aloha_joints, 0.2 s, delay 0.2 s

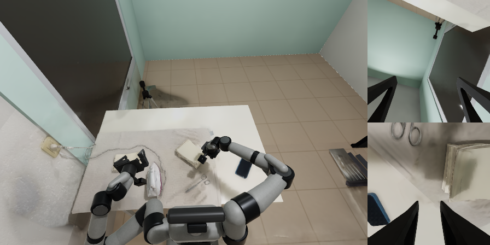R joints -73 55 -74 -111 -12 -2 -75, 404 -128 126, -1 0 -100, 66 75 0, 32. L joints 36 66 127 -141 17 -49 -77, 277 261 424, 93 2 -37, -15 94 -31, 89. Camera -100 25 1129, 62 0 -79, -3 -100 -3
[0.636, 1.148, 2.216, -2.465, 0.292, -0.860, -1.344, 0.99, -1.282, 0.961, -1.293, -1.935, -0.213, -0.032, -1.304, 0.36]

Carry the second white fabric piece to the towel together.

[0.636, 1.148, 2.216, -2.465, 0.292, -0.860, -1.344, 0.99, -1.290, 0.891, -1.293, -1.939, -0.205, 0.037, -1.325, 0.36]
